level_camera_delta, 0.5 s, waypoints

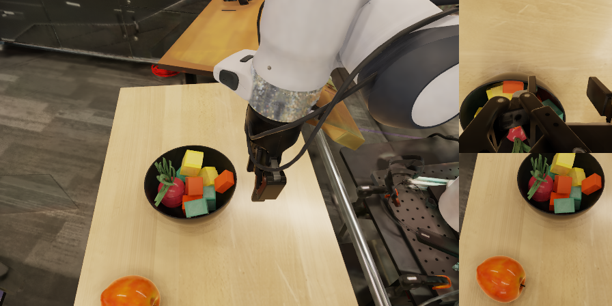R 43 433 321, -12 99 0, 11 1 -99, 58. Camera 552, 0 75 66, 100 0 0

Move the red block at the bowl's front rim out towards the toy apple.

R452498544498501506499
